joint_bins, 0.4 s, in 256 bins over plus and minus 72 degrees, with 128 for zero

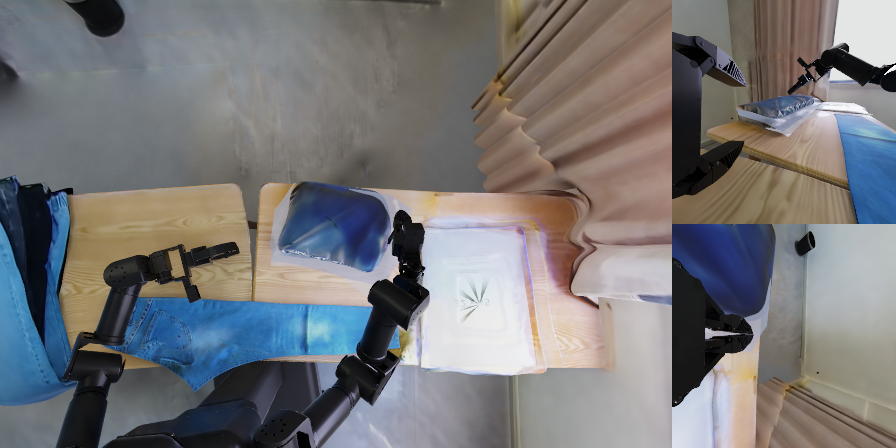R joints -16 -35 -32 -99 5 70 45, 501 -633 124, 78 -12 -62, -15 -99 0, 0. L joints -46 13 -40 -58 -61 -58 -7, 491 -128 92, 12 -97 -21, -4 21 -98, 90. Camera 385 -412 1196, 12 -2 -99, -17 -99 0

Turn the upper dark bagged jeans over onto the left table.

128 128 128 128 128 128 128 0 124 129 117 129 132 134 133 243
